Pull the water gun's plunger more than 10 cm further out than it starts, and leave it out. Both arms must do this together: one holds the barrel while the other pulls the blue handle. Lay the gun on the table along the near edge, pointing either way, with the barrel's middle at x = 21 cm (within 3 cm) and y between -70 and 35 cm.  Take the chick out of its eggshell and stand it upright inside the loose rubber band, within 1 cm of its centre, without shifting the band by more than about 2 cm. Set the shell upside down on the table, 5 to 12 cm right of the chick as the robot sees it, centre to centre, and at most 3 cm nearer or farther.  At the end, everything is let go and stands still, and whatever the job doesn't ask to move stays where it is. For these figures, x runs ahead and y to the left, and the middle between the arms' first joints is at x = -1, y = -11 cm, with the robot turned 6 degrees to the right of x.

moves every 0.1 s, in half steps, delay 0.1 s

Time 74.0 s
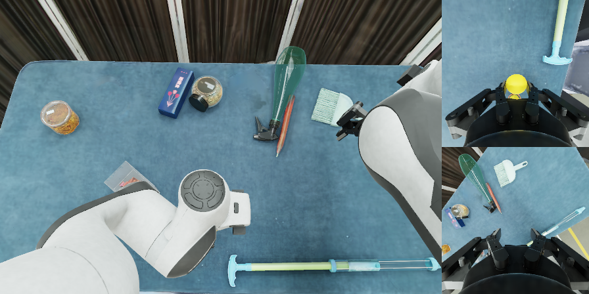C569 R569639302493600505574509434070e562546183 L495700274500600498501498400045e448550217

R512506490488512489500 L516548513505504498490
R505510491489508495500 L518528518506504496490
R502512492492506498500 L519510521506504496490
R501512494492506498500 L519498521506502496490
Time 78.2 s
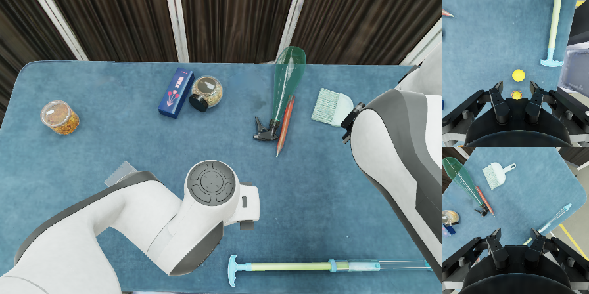C569 R572639300500600500571500429070e561546184 L498687276500600500500500400064e443548209

L493498496
L496502500
L499504502
L503506504
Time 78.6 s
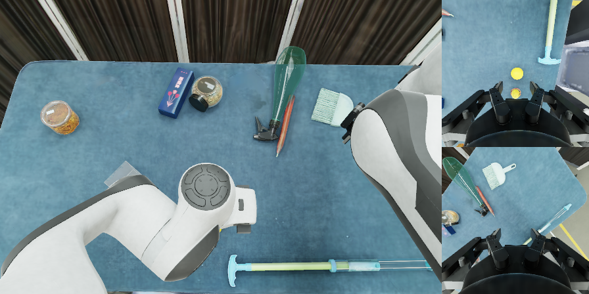C569 R572639300500600500571500429070e561546184 L496686275500600500500500400064e441547206

L504504504
L504504504
L504504504
L504504504
L504504504
L504504504
L504504504
L504504504
L504504504
L504504504
L504504504
L503502504
hold
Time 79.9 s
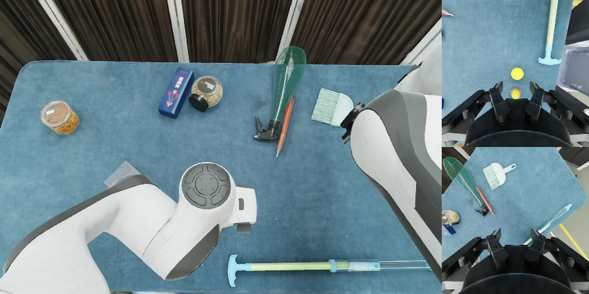C569 R572639300500600500571500429070e561546184 L496687275500600500500500400064e442547207

hold
hold
hold
hold
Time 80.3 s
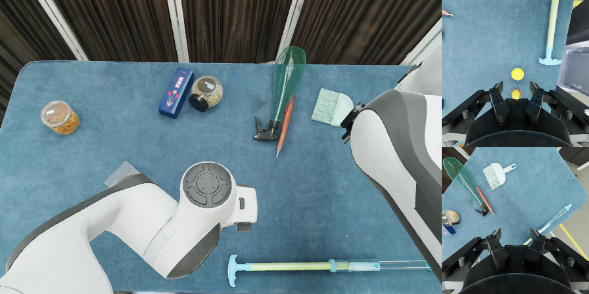C569 R572639300500600500571500429070e561546184 L497687276500600500500500400064e442547207

hold
hold
hold
hold
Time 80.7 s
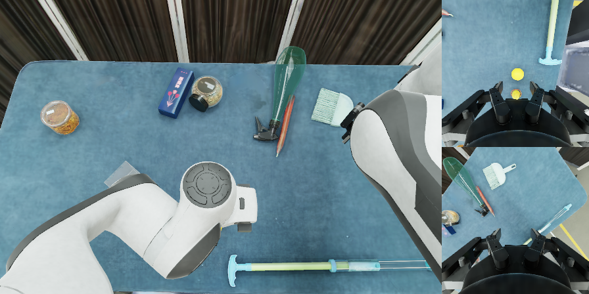C569 R572639300500600500571500429070e561546184 L497687276500600500500500400064e442547207

hold
hold
hold
hold
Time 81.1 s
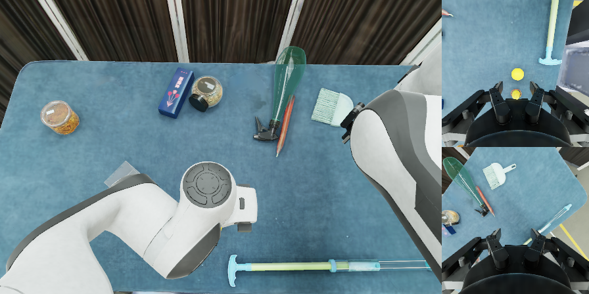C569 R572639300500600500571500429070e561546184 L497687276500600500500500400064e442547207

hold
hold
